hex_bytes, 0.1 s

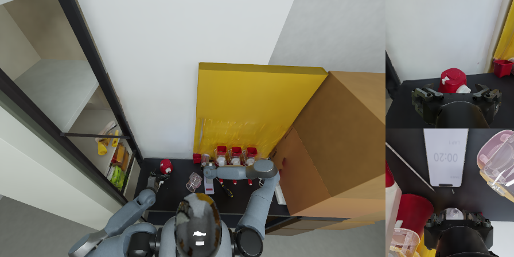R 136 1241 622, -4 83 55, -100 0 -6, 41. L -197 1159 550, 15 49 86, 98 0 -17, 103. Camera 1275, 2 77 64, 100 -3 0

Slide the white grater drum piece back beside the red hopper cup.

7FB80272080080080097D800800800800800800011
